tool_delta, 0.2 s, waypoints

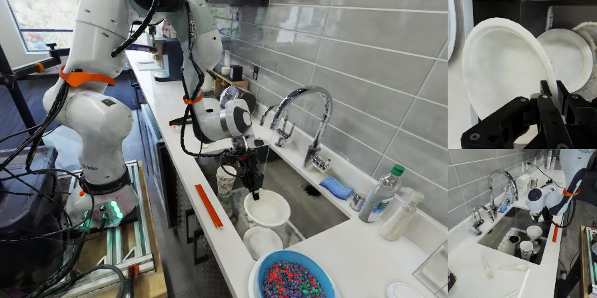R 142 571 562, 26 81 -53, -38 59 71, 12. Camera 774, 3 55 83, 100 -5 0

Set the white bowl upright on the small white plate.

R486518536501498502499
